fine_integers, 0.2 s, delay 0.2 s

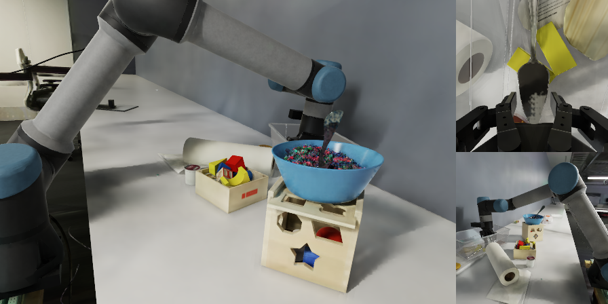R 710 20 40, -10 3 -99, 97 -23 -11, 46. Camera 126 -626 350, 43 85 -31, 90 -44 5
71005,1994,4001,-23922,-18996,970,4598

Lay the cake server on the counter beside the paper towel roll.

71021,2009,4002,-23934,-18975,968,1206
